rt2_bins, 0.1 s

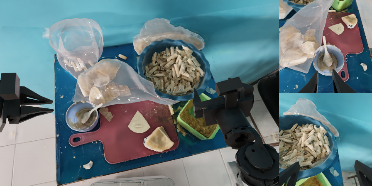R 445 -246 168, 93 -1 -38, 12 -95 30, 89. L 419 185 165, 13 -75 -65, -99 -16 -1, 22. Camera 271 -24 569, 39 -5 -92, -7 -100 3

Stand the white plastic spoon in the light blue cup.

1 128 128 128 128 128 128 3 128 128 128 128 128 128 190
